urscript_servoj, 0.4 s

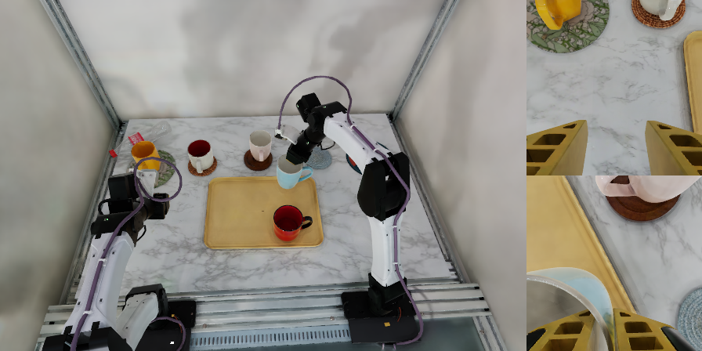R joints 21 123 114 -66 -17 -40, 431 -94 133, 14 36 -92, 88 -47 -5, 8. L joints 7 52 40 -35 5 6, 278 315 158, 68 -2 -73, -4 -100 0, 36. Camera -166 36 897, 57 -4 -82, -5 -100 1
servoj([0.3700, 2.1398, 1.9922, -1.1507, -0.2898, -0.6945]) # right
rq_move(232) # right
servoj([0.1239, 0.9132, 0.7051, -0.6027, 0.0835, 0.1104]) # left
rq_move(157) # left

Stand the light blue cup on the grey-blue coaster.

servoj([0.2764, 2.0983, 1.9629, -1.0525, -0.1249, -0.2858]) # right
rq_move(255) # right
rq_move(156) # left
